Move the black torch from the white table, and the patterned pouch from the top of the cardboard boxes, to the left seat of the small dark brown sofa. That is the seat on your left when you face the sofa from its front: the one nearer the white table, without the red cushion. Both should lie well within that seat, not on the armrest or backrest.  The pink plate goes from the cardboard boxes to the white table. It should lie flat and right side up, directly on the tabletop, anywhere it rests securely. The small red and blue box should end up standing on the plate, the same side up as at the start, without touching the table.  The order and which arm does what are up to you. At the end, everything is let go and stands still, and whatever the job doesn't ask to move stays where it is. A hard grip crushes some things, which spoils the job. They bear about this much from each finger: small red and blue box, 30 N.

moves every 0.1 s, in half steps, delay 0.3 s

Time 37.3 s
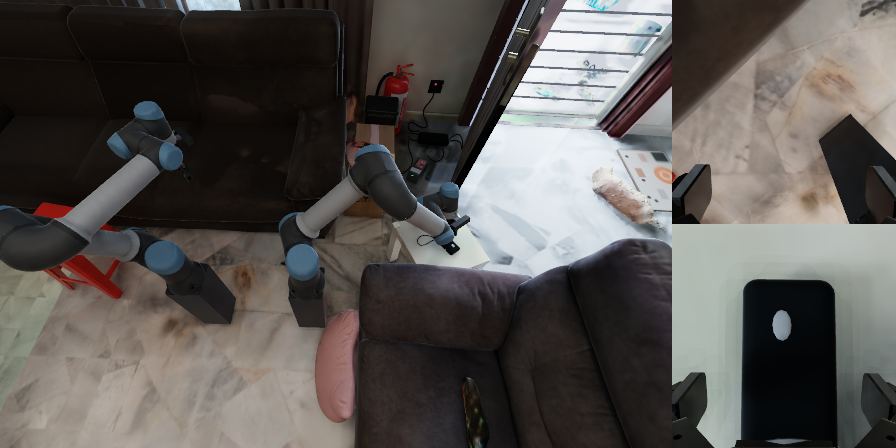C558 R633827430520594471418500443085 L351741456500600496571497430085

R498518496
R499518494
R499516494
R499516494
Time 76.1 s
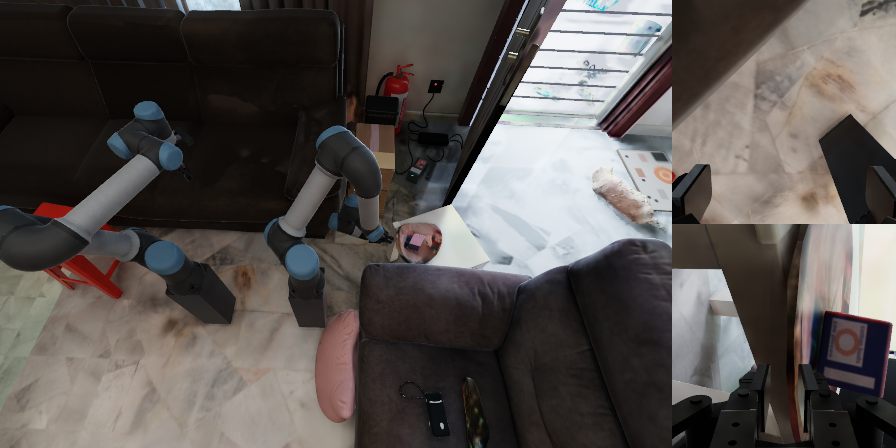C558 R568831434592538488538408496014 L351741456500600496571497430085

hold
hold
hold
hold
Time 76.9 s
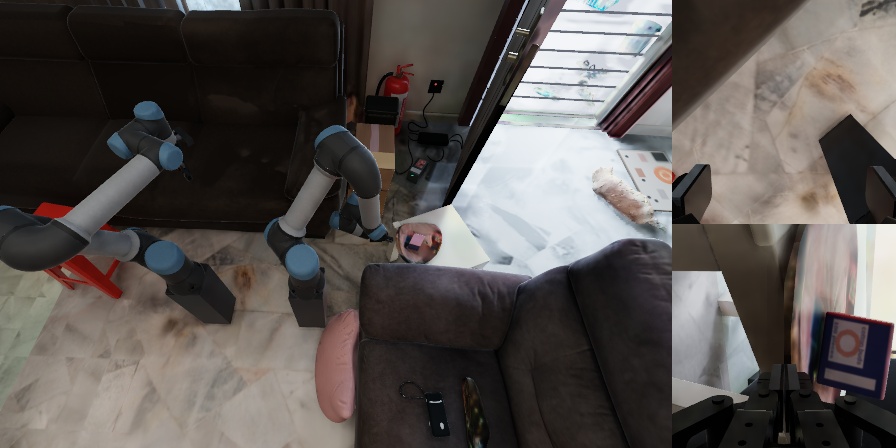C558 R568830434591541489540409494001 L351741456500600496571497430085

R533500497
R541502496
R545502496
R545502496
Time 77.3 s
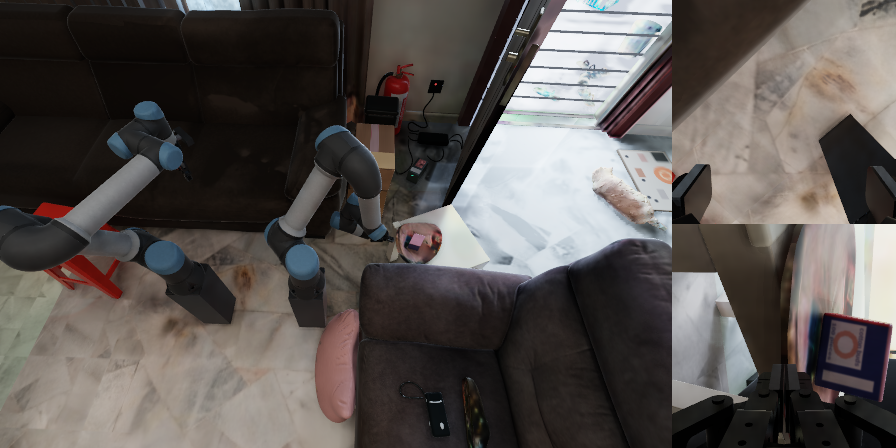C558 R569830434591540489540409494001 L351741456500600496571497430085

R545502496
R535504497
R534504496
R531504496
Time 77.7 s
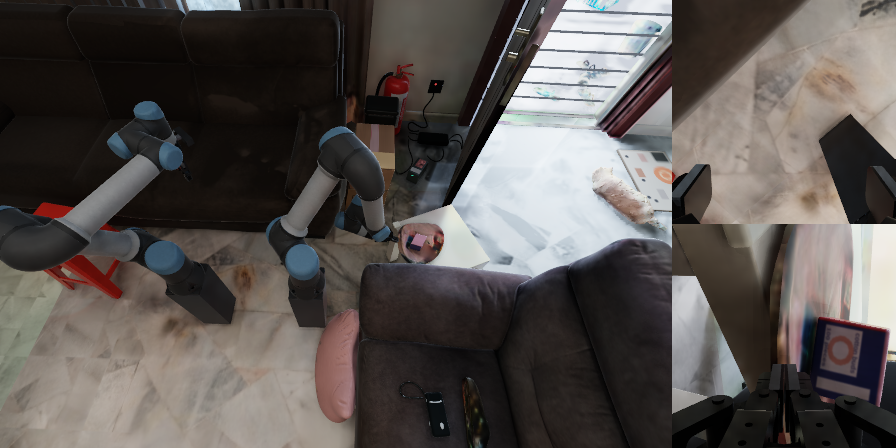C558 R575830434591540489540408494001 L351741456500600496571497430085

R528504497
R528504497
R525504498
R523504498
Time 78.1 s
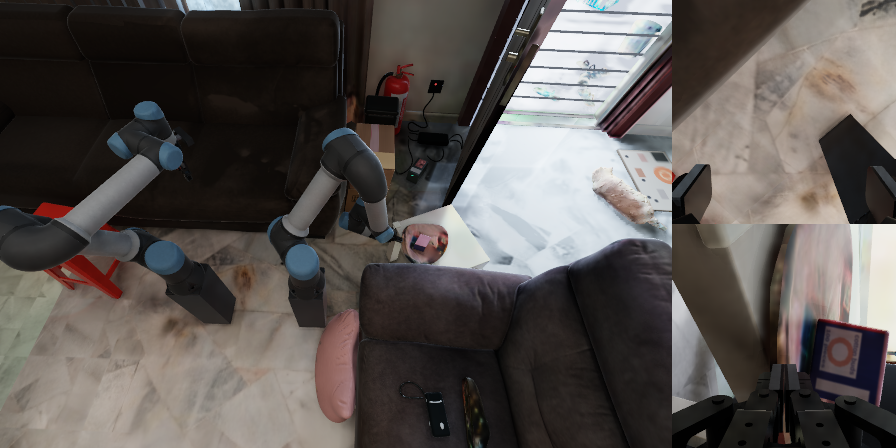C558 R579829433591540489540408494001 L351741456500600496571497430085

R521504497
R518504498
R516504498
R514506497
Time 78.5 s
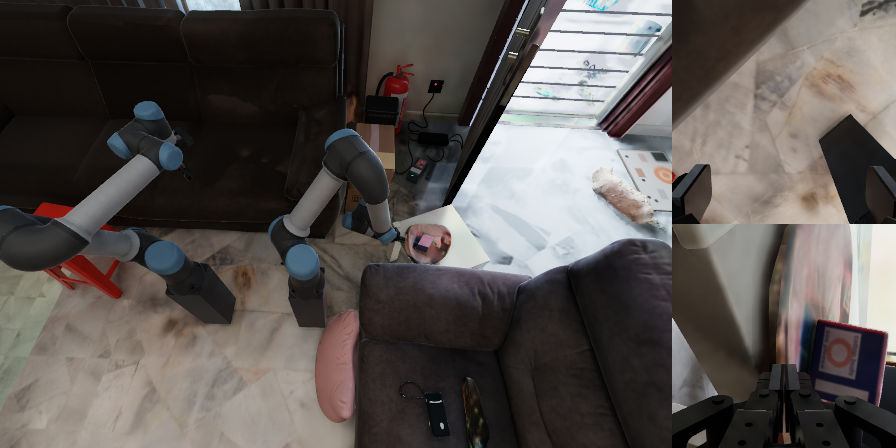C558 R583829433591540489540408494001 L351741456500600496571497430085

R513506499
R511506498
R511504498
R508504498
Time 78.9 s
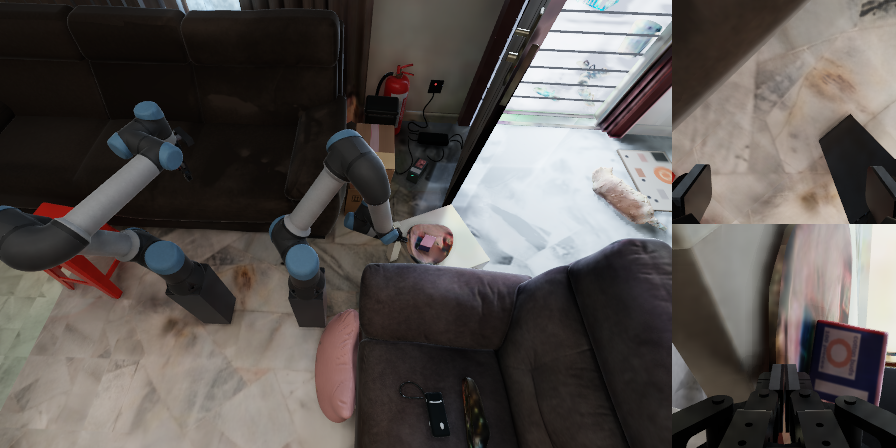C558 R585829433591540489540408494001 L351741456500600496571497430085

R508504498
R507504497
R506504499
R506506499
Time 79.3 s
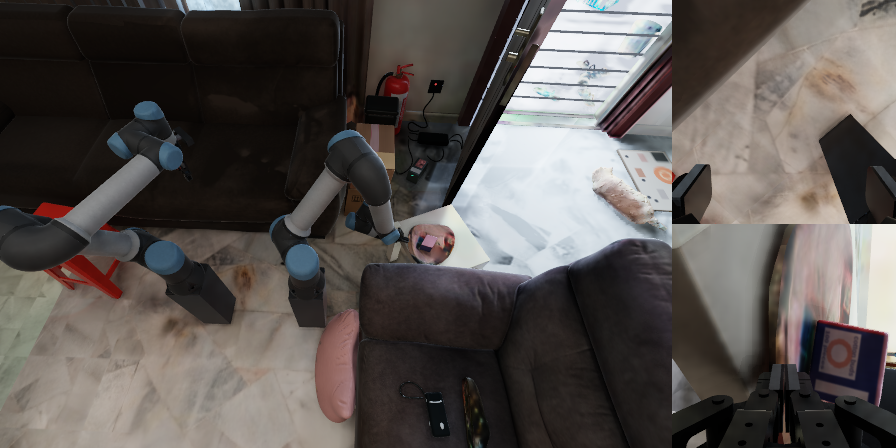C558 R587829433591540489540408494001 L351741456500600496571497430085

R506506499
R506506499
R507504497
R507504497
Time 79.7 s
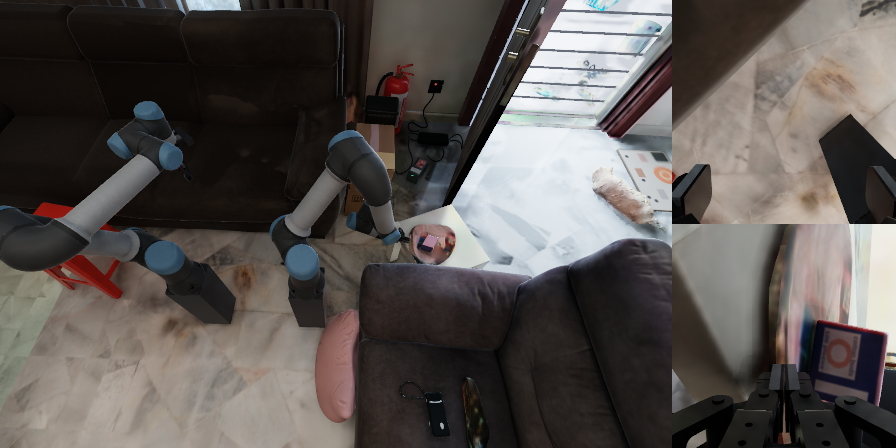C558 R588829433591540489540408494001 L351741456500600496571497430085

R507504497
R506504499
R503504499
R503506499
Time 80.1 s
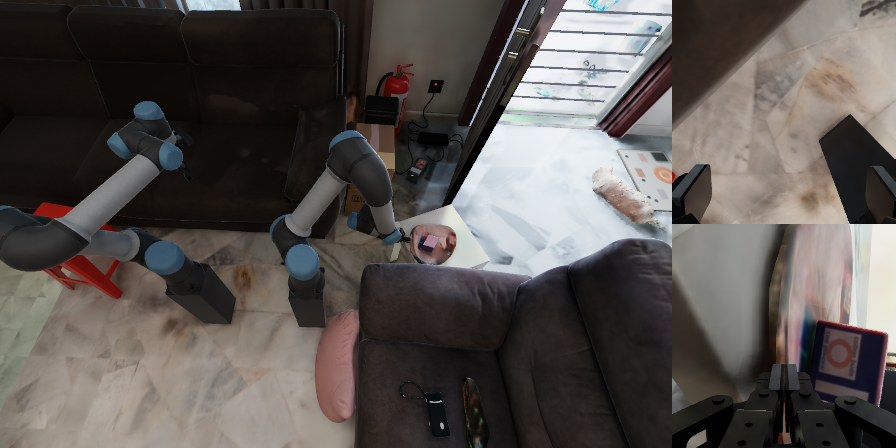C558 R589829433591540489540408494001 L351741456500600496571497430085

R500506500
R498506499
R498504499
hold
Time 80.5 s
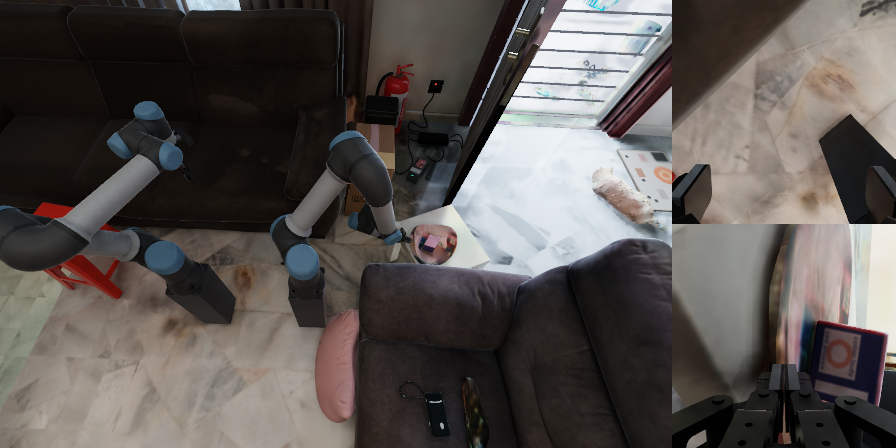C558 R589829433591540489540408494001 L351741456500600496571497430085

hold
hold
hold
R471466505499500509499
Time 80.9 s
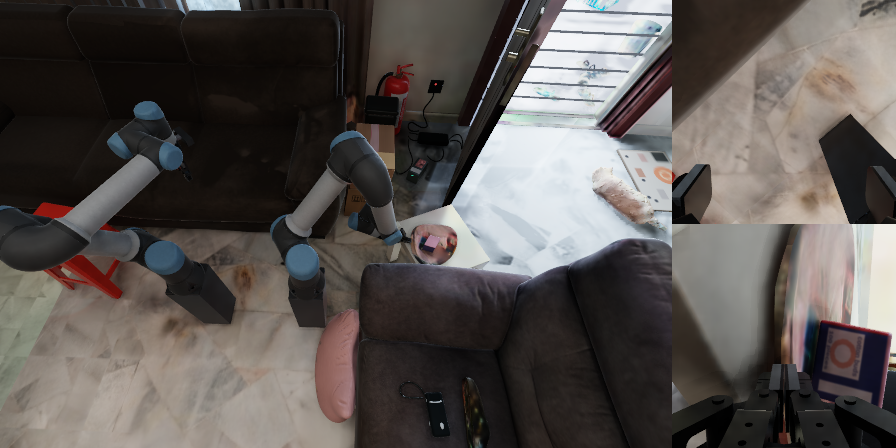C558 R589830433591541489540409495001 L351741456500600496571497430085

R440430508499500516499
R427388510501500524540
R420354510504500531540
R424334507503500535540
R442366505503500528540
R446358506505500529540
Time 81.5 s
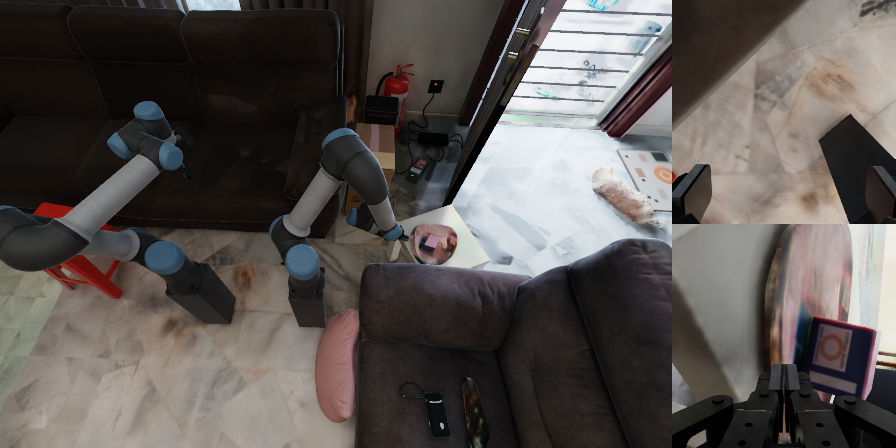C558 R584824433588546489546411495001 L351741456500600496571497430085

R461396505503500521540
R473426504503500514540
R483454503502500508540
R492474502502500504540
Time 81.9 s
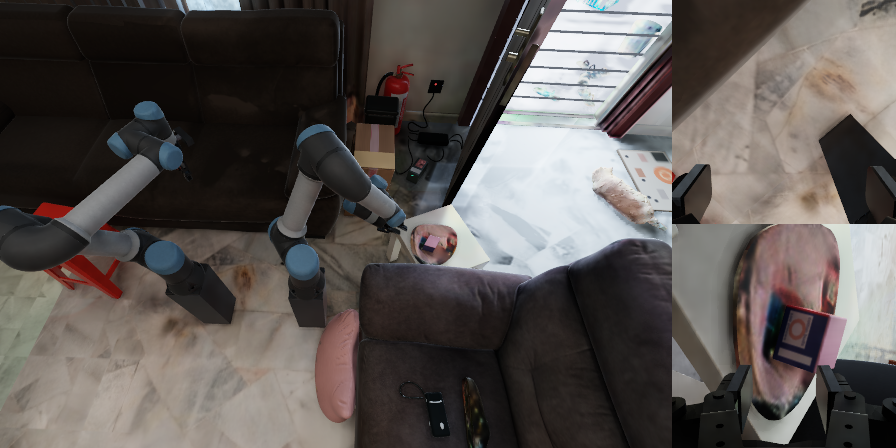C558 R577807434581558489557418494039 L351741456500600496571497430085

R496486502502500501530
R498490503503500499516
R501494503501500498506
R501496503
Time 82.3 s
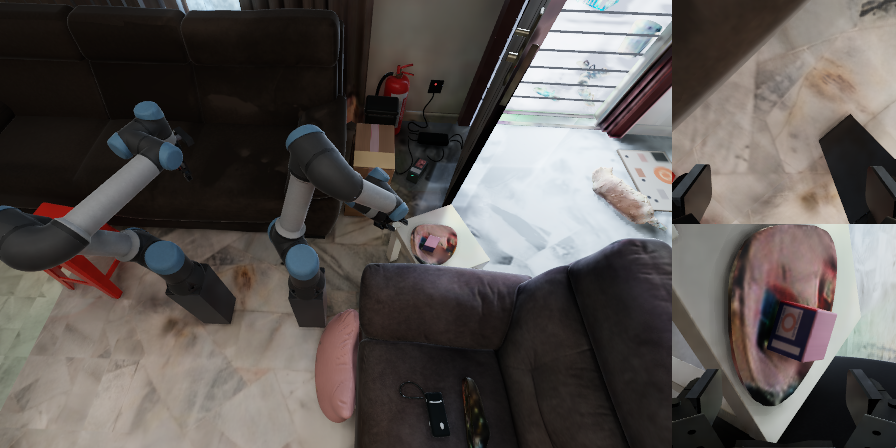C558 R574800434578562489561421494074 L351741456500600496571497430085

hold
hold
hold
hold
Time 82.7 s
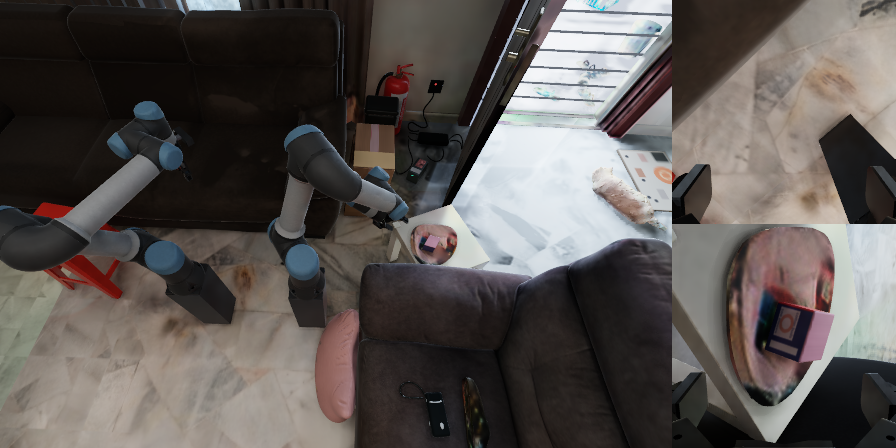C558 R574799434578562490561421493085 L351741456500600496571497430085

hold
hold
hold
hold
hold
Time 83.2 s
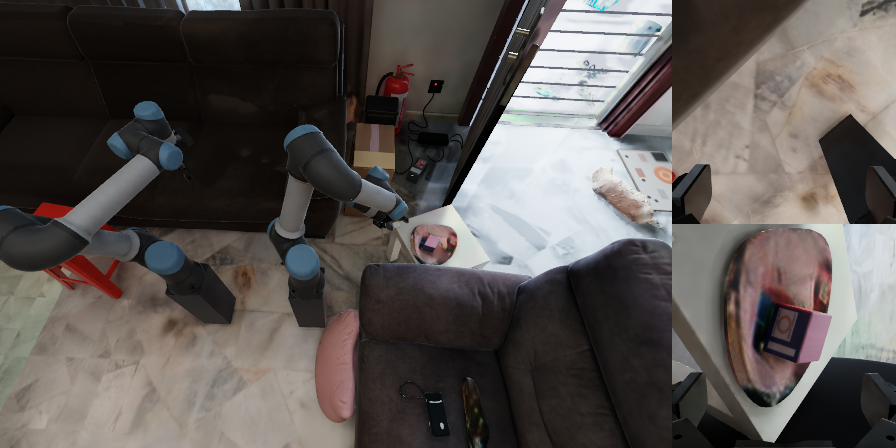C558 R574799435578561490561421493085 L351741456500600496571497430085

hold
hold
hold
hold
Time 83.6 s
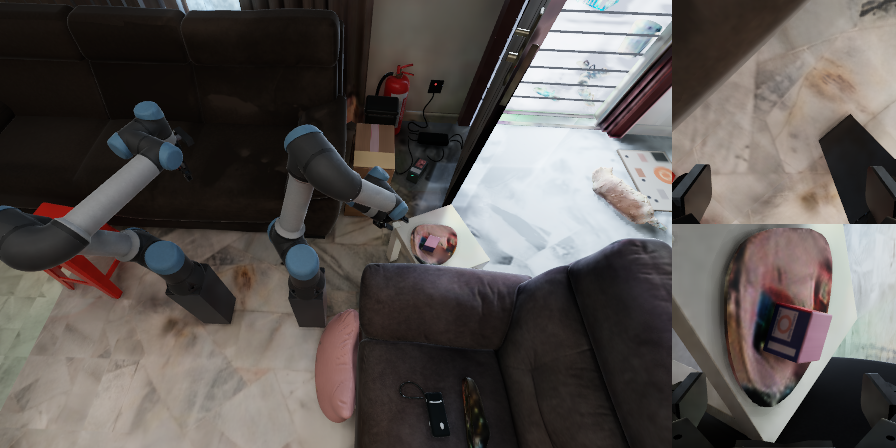C558 R574799435578561490561421493085 L351741456500600496571497430085

hold
hold
hold
hold
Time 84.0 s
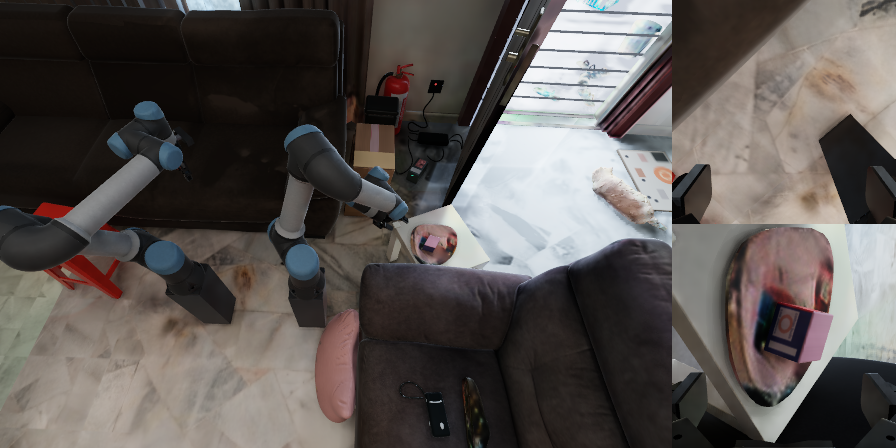C558 R574799435578561490561421493085 L351741456500600496571497430085

done
